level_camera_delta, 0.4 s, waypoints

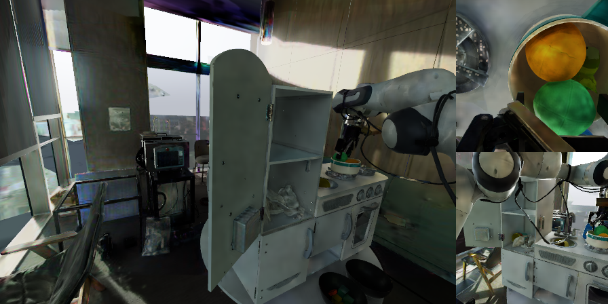R 581 215 888, -6 99 15, -87 3 -50, 80. Camera 759, 1 23 97, 100 -3 0

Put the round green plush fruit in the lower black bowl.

R495503502500500501457
